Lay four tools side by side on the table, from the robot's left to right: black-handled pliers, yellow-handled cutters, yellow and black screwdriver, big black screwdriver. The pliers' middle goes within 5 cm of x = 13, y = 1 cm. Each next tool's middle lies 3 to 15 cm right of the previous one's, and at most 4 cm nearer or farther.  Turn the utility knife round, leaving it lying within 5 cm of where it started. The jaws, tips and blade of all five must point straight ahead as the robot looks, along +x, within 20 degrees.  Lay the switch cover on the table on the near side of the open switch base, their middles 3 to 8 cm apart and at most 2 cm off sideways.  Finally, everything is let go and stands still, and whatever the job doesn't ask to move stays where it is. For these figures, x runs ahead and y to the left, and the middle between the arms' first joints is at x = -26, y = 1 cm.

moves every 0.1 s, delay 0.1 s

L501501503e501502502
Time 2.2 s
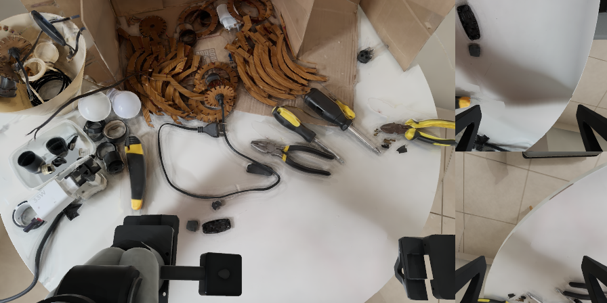C567 R567622258500600501400500503089e625564196 L476623256501600500499500400089e420536203

L502504511500501500500e502506508
L508508523501504500500e506513516
L514512534503507500500e510520524
L523514541503509499500e514526530
L531515546502509499500e520530535
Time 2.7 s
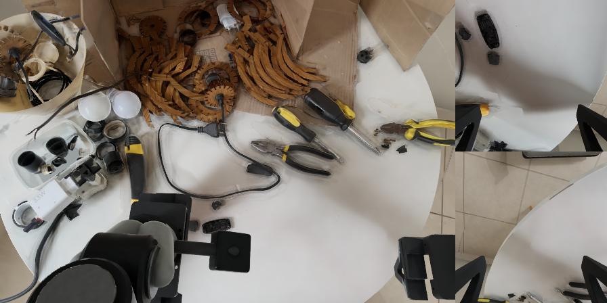C567 R567622258500600501400500503089e625564196 L480626265501600502493503400090e423541210

L537515550502510499500e527532538
L545514549502511499500e533534538
L549513547501510499500e538534537
L553511543500509499500e544532534
L555510537499509500500e547529531
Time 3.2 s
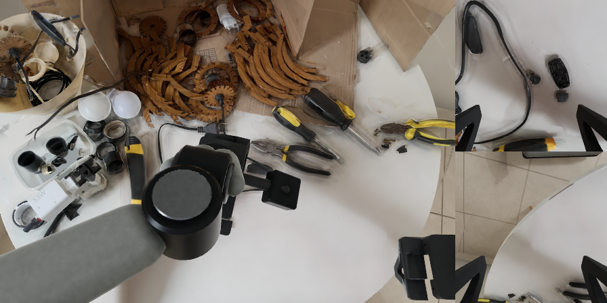C567 R567622258500600501400500503089e625564196 L498632290502600506476507403090e437556227

L556508530498508500500e549526526
L555507522497507500500e549522522
L550505515497506500500e546517517
L543504510496506501500e541512512
L535503506496505501500e535509509
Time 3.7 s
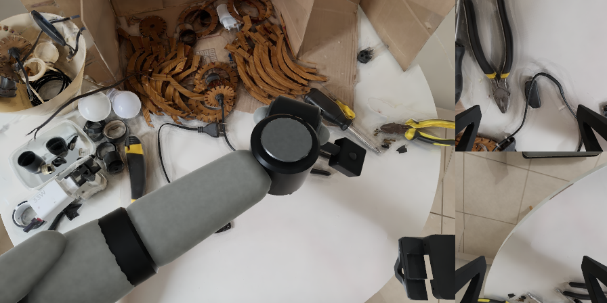C567 R567622258500600501400500503089e625564196 L520636303501600504465504406090e458566238

L526502502497503501500e526506506
L516502500e516504503
L506502500e507502501
hold
L497502500
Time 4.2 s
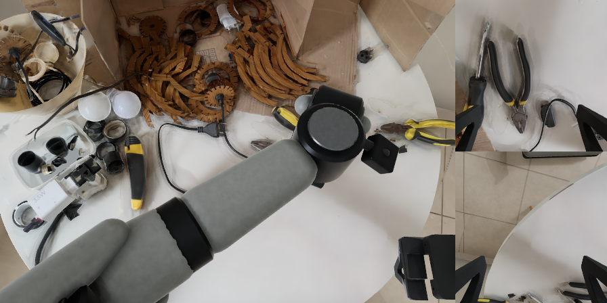C567 R567622258500600501400500503089e625564196 L532636305500600501460501408090e469569241

L498501500
L498501500
L498501500
hold
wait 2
L500506500499500500460
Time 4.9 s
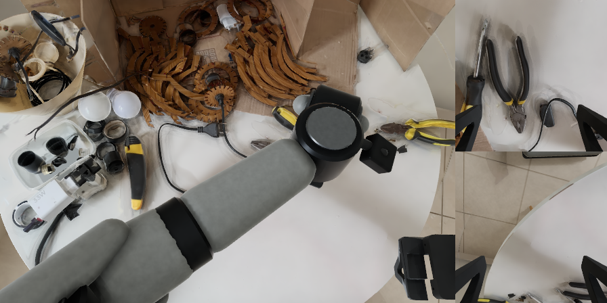C567 R567622258500600501400500503089e625564196 L532636304500600501460500408090e469569241

L500512501500501500460
L502516501500501500460
L504515502500501499473
L504515502500501499489e508498502
L503516503e508497502
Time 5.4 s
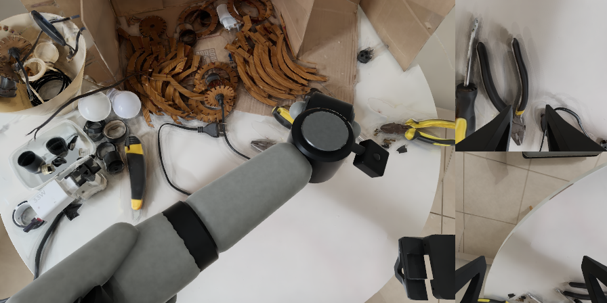C567 R567622258500600501400500503089e625564196 L531643305500600499460499408029e471571240

L502517501
L504515501
L505513499
L503510499
L503505501
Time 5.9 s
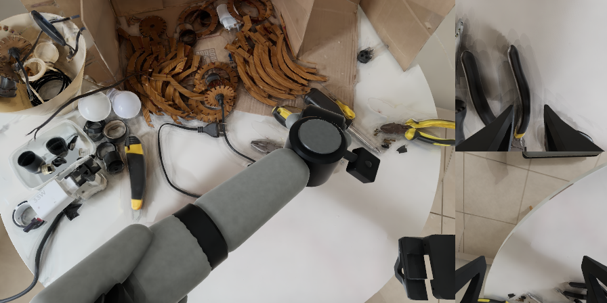C567 R567622258500600501400500503089e625564196 L531650305499600499459498409028e475572240

L503503502
L502502502
L502502501
L502501501501500499473
L502500501501500500473
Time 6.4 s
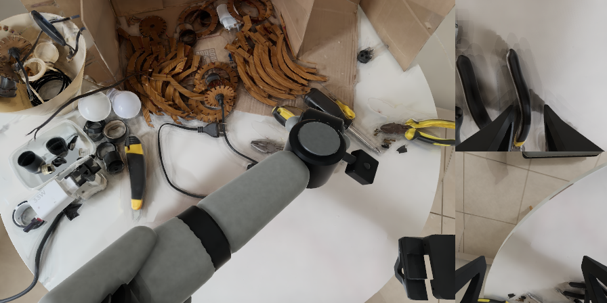C567 R567622258500600501400500503089e625564196 L532652305499600499459499409021e476573240

L501499501501500500486
L501499501501500500492
L501499501501500500492
L500499501501500500492
L500493501
L500487501
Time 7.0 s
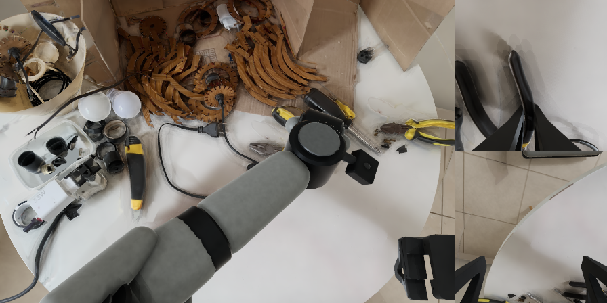C567 R567622258500600501400500503089e625564196 L532652305500600499459499409009e476573240

L500478501
L499472502
L499481502
L499492501
L498500499
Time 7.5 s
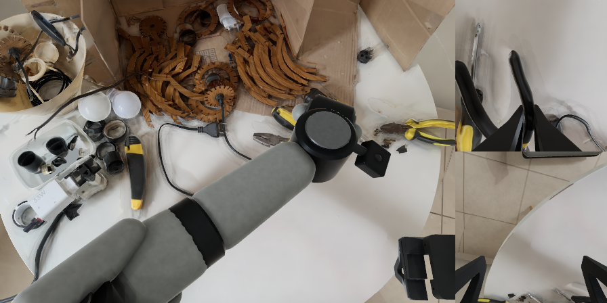C567 R567622258500600501400500503089e625564196 L533644306500600501458501409009e473570241

L498500499
hold
hold
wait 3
L497499493500507500492
L495499486500513500492
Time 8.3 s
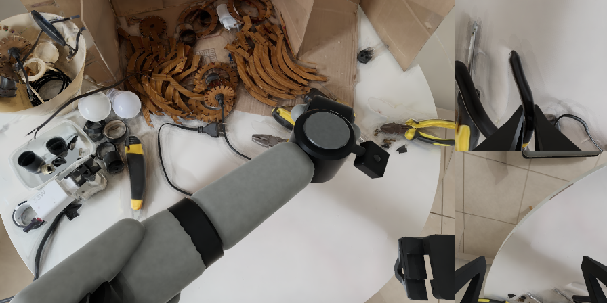C567 R567622258500600501400500503089e625564196 L532644305500600500458500409009e472570241

L491501482500518500492
L489501481500520500492
L488500481500520500492
L490500482500520500492
L491500482501520500492e482487497
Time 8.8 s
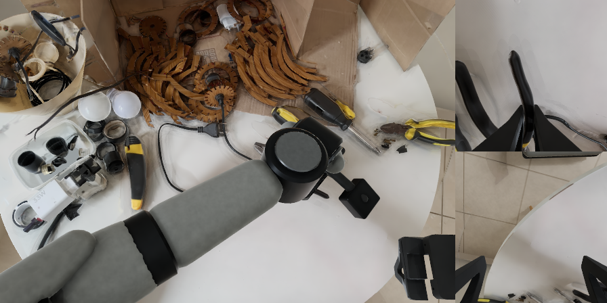C567 R567622258500600501400500503089e625564196 L529644296500600499434499425009e462568239

L491499481501520500492e483486496
L491498482501520499492
L491498484501520499492
L491499482501520500492
L491500480500520500492
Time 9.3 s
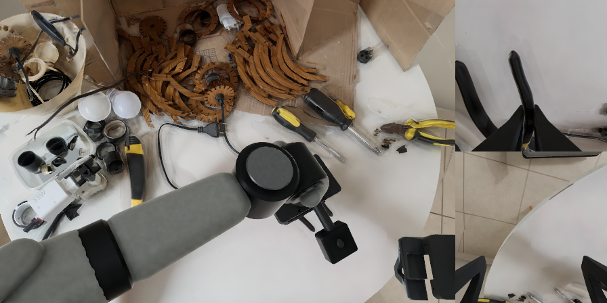C567 R567622258500600501400500503089e625564196 L524644284500600499411499455009e453562236

L492499481500520499492
L491499482501520499492
L491499482501520500492
L492499482501520500492
L493500483501519500492
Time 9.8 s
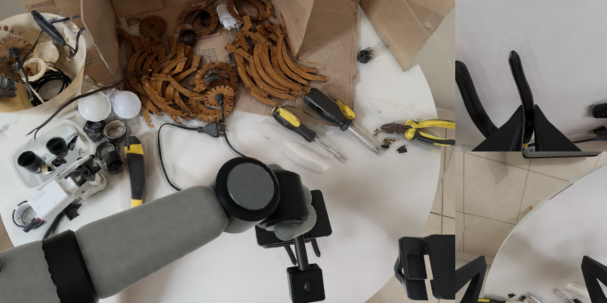C567 R567622258500600501400500503089e625564196 L520644274499600499401499489009e448558234

L493499484500517499492
L495505490500512499492
L497511495500507500492
L499510497500503500492
L500511497
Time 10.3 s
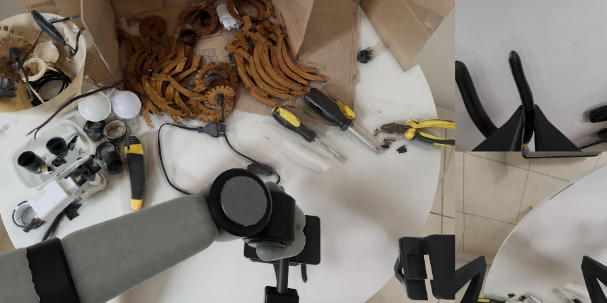C567 R567622258500600501400500503089e625564196 L517645269499600500400499509009e447557233

L502510498
L503509499
L502509499
L503506499
L502506499
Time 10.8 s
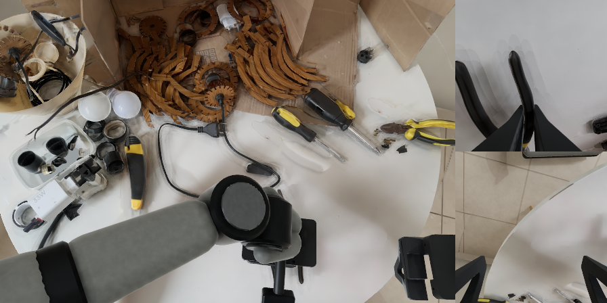C567 R567622258500600501400500503089e625564196 L517649268499600500400499510009e447559233

L502506499
L502507499
L503507499
L503505499
L502503499
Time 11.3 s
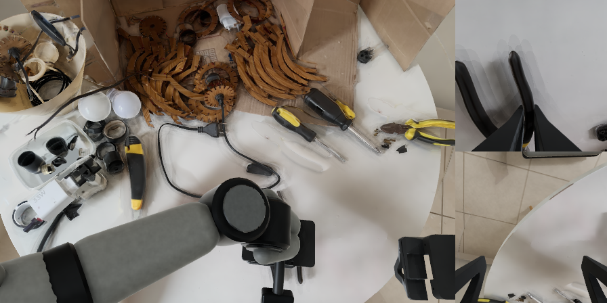C567 R567622258500600501400500503089e625564196 L517651268499600500400499510009e448560233

L502502499
L502502499500501499514
L502502499500501499513
L501501499499501499511
hold
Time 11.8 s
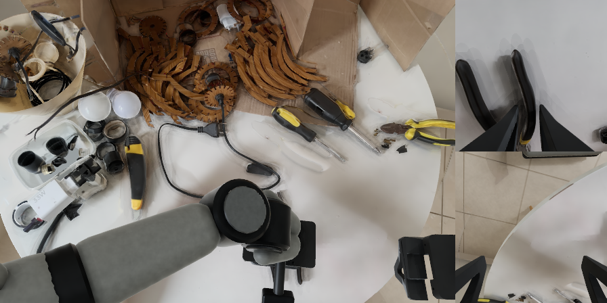C567 R567622258500600501400500503089e625564196 L518652268500600500401500510020e448560233

hold
hold
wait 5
L500484500
L500467500
L499456506501496501517
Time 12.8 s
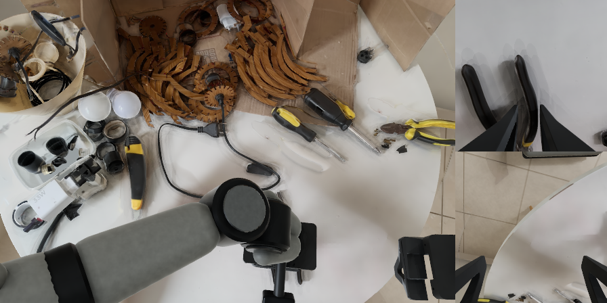C567 R567622258500600501400500503089e625564196 L518649267501600498401501511020e447559233

L495456512502492501517
L493475516502486501511
L493491518501482501500
L493501517500480502500
L493503515500480502500
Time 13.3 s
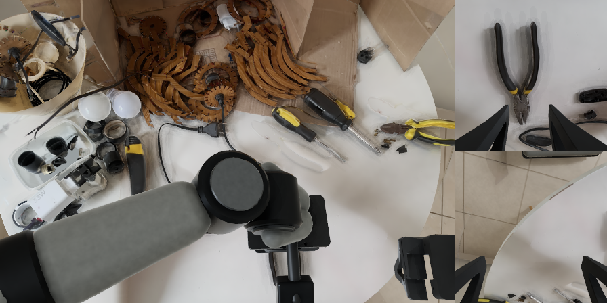C567 R567622258500600501400500503089e625564196 L518636272501600500400501492037e445552233

L494501517500480501500
L495501516500480500500
L494501517500480500500
L494501515499480501500
L494501516499480501500
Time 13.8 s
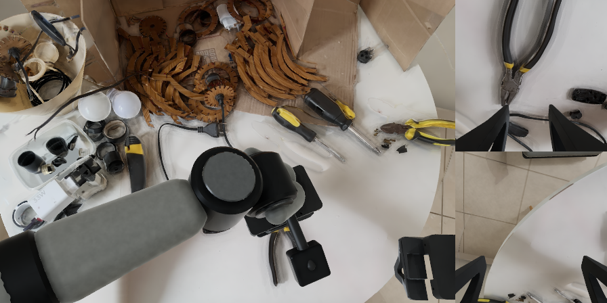C567 R567622258500600501400500503089e625564196 L516637280501600501407501463037e444554233

L497501515500480500500
L498501515500480500500
L497501515499481501500
L497501515499481501500
L497501514499481500500
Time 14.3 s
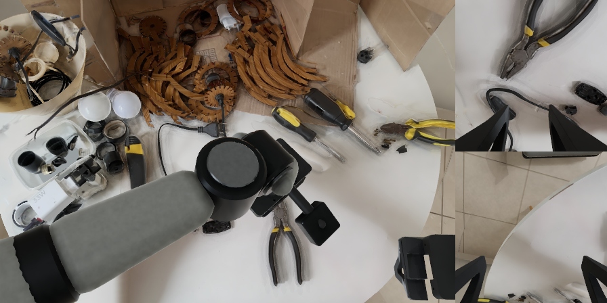C567 R567622258500600501400500503089e625564196 L514637289500600501428500431037e447557234

L498501514499481500500
L497501515499480500500
L498501514499480500500
L498501513499481500500
L500501507499489500500
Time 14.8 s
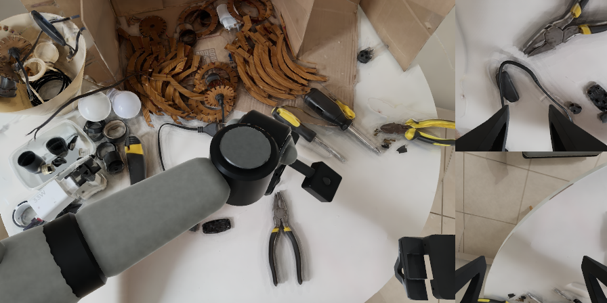C567 R567622258500600501400500503089e625564196 L512638297500600501452501412037e450560236

L500500506499490500500
L499500507499489500500
L498500508499488500500
L499501504499492500500
L500501503499493500500
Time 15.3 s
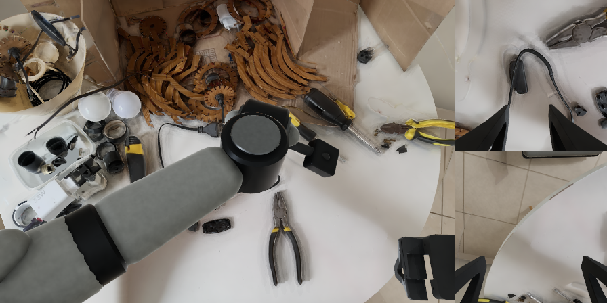C567 R567622258500600501400500503089e625564196 L511638302500600501471501404037e454562237

L500500504499493500500
L499499504499493500500
L499499503499494500500
L499500504499493500500
L499500502499495500500
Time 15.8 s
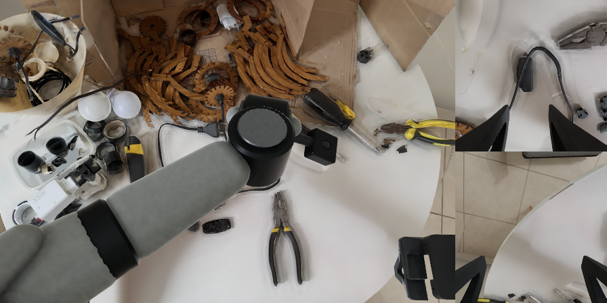C567 R567622258500600501400500503089e625564196 L511638304499600501481501402037e456563238

hold
hold
hold
hold
hold
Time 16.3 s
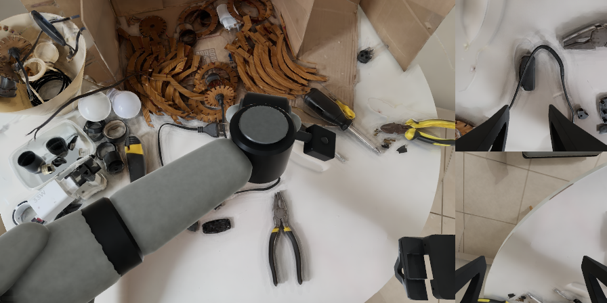C567 R567622258500600501400500503089e625564196 L511638305499600500483500401037e457563238

hold
hold
L502509499500500499494
L504516499500500499494
L503518498500501500488
L501515500501501501488
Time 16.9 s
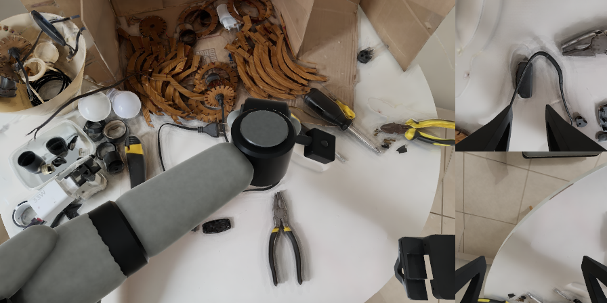C567 R567622258500600501400500503089e625564196 L512642304500600499485499401029e458565238

L501512502502501501488
L502510502501501500489
L501510500500501500491
L500506501501501500493
L500504502501501500495
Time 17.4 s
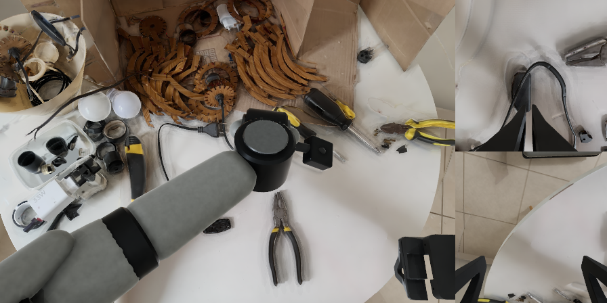C567 R567622258500600501400500503089e625564196 L512647303500600498485498401003e460568238

L500504502
L500505503
L500506502
L500506502502501500504
L500503502
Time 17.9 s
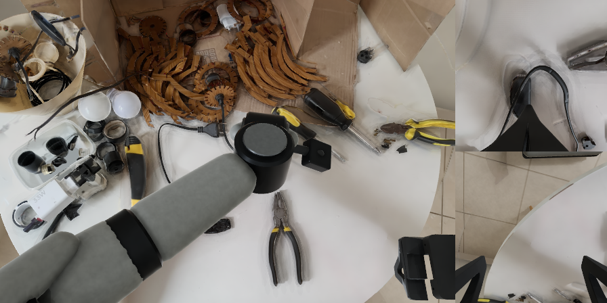C567 R567622258500600501400500503089e625564196 L512649303500600498485498401000e460569238

L499501502
L499500503
L499500503
L499500503
L499500503
hold
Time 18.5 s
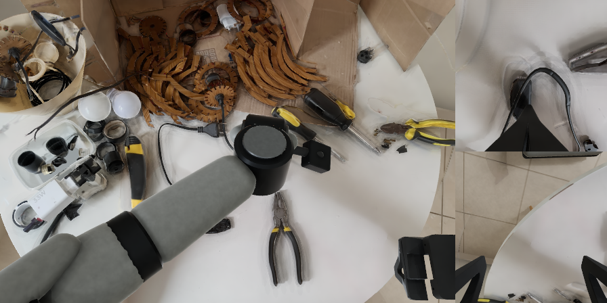C567 R567622258500600501400500503089e625564196 L512650303500600499485499401000e460569238

hold
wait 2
L500503501
L500506501
L501508500
L502509499
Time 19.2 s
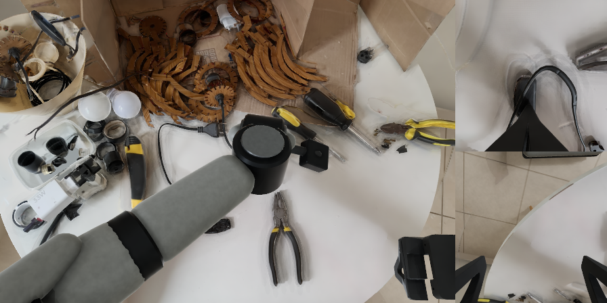C567 R567622258500600501400500503089e625564196 L512651305500600500485500401000e461570238

L501508497
L499507495
L494507493
L489506492
L483507491
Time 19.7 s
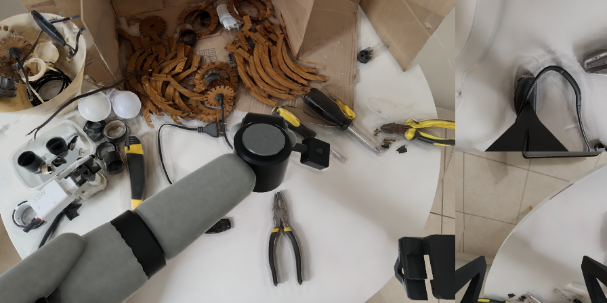C567 R567622258500600501400500503089e625564196 L512651306501600502484502401000e461570238

L479506491
L478506490
L478507490
L480507490
L482506490
